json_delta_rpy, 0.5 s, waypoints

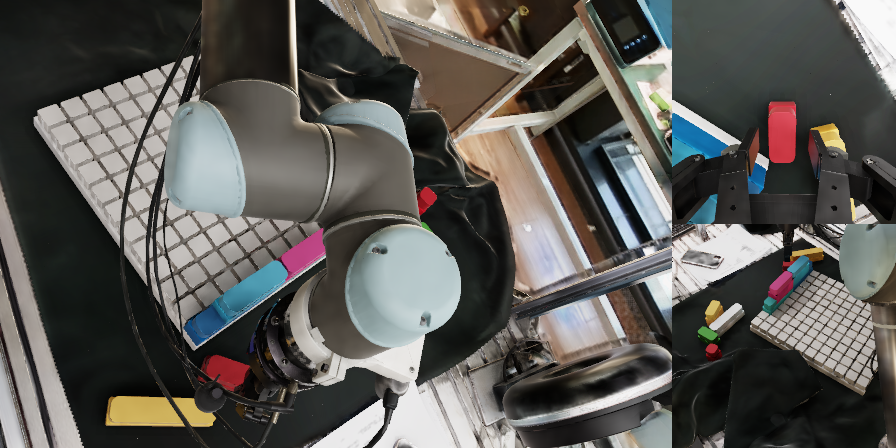R 748 -157 79, 0 0 -100, 78 -63 0, 46. Camera 775 -386 768, -21 52 -83, 40 82 41

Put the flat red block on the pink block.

{"arm": {"position": {"x": -0.3, "y": -0.1, "z": -60.3}}}
